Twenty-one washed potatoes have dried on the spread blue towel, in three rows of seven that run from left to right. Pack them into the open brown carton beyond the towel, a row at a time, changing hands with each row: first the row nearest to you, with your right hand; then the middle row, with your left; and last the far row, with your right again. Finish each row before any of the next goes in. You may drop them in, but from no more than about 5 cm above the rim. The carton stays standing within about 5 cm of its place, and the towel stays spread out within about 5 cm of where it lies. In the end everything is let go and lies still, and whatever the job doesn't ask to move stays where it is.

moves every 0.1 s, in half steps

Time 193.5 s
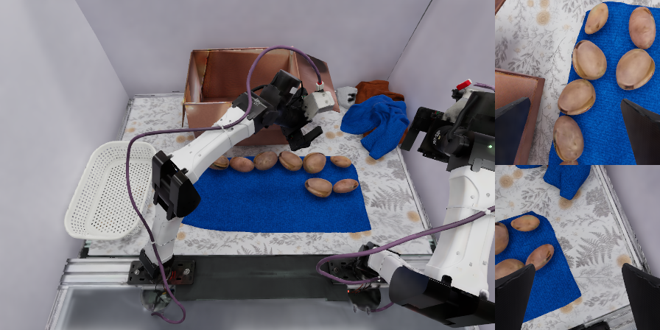C559 R610636347528568568593500462084 L542655373573563526522514403092

L528574447497528521500
L530586448496530523500
L528580451497528521500
L527580449497530521500
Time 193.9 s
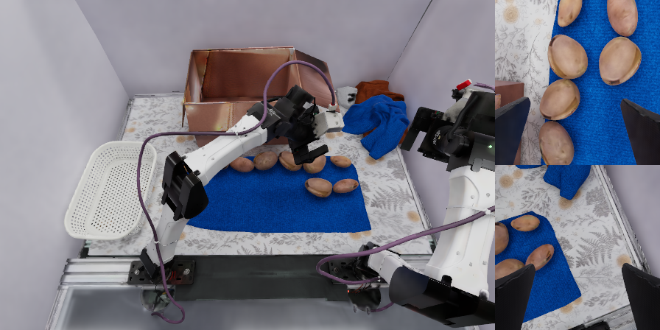C559 R610636347528568568593500462084 L547666366569571516508514401092

L527580449495530520500
L525572452497528517500
L526568455497528517500
L523556460499526513500
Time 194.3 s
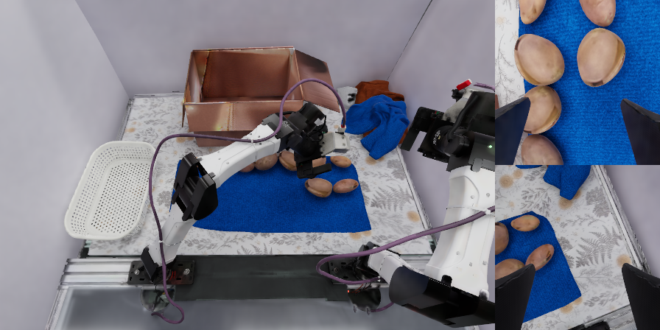C559 R610636347528568568593500462084 L551679359563577506495511401092

L521548464500524512500
L516536472500520507500
L513526477501518505500
L513520482501516503500
